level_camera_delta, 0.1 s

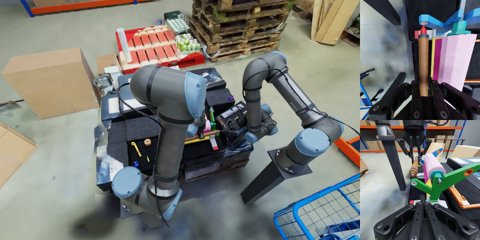R 287 1012 677, -84 50 -19, -22 0 98, 0. L 121 971 612, 11 99 4, -22 -1 98, 25. Camera 1146, -1 79 61, 100 1 0

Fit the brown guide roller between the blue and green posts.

R500500500500500500500 L500502500500500500476
